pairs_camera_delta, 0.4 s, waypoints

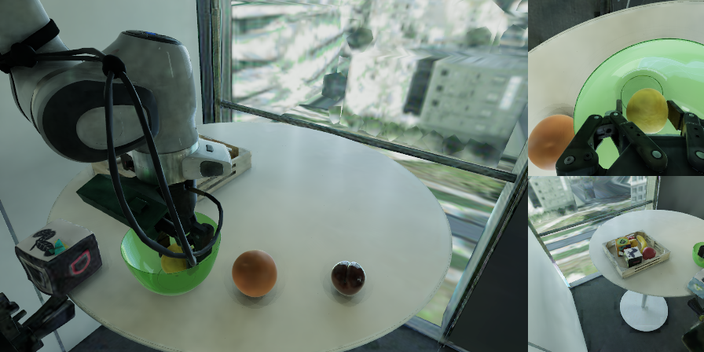R -142 140 543, -5 87 49, -84 -30 46, 62. Camera 430, 4 -87 -49

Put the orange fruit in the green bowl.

position x=+9 y=-44 z=-29 rotation rx=+0.1 ry=+2.7 rz=+1.5
